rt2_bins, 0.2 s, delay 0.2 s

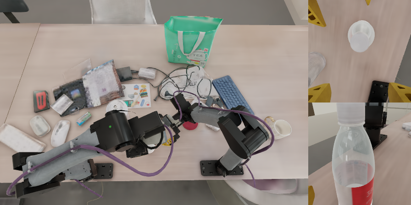R 148 -5 107, -55 83 -8, 83 55 0, 92. L 97 64 251, 6 -14 -99, -98 -18 -4, 49. Camera 4 21 850, 37 -2 -93, -3 -100 1

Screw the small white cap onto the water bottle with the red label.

0 127 128 127 127 129 129 0 128 128 128 127 128 127 118
